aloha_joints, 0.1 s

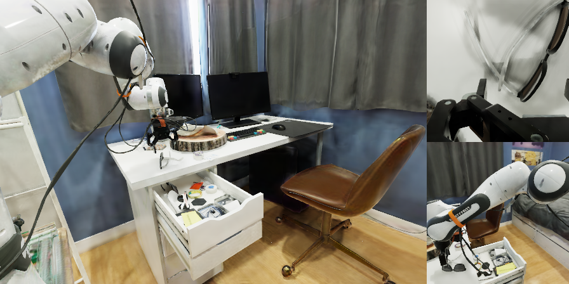R joints 31 59 24 -67 -25 122 -24, 523 549 54, 0 -1 -100, -99 12 0, 83. Camera 138 -388 369, 57 77 -28, 79 -61 -6
[0.536, 1.033, 0.422, -1.174, -0.436, 2.129, -0.420, 1.00]

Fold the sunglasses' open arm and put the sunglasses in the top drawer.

[0.565, 1.124, 0.411, -1.060, -0.439, 2.119, -0.435, 1.00]
